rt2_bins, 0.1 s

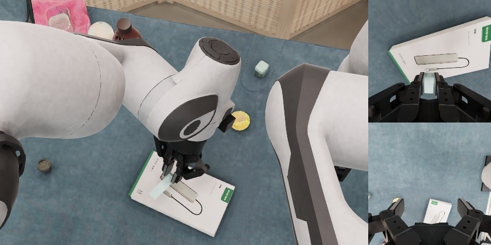R 324 -243 302, -3 0 -100, -100 -1 3, 85. L 305 8 85, -33 18 -93, -54 -84 3, 17. Camera 18 -69 1003, 40 7 -91, 18 -98 0

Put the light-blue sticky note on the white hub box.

0 128 128 128 128 128 128 0 124 124 124 128 128 140 254
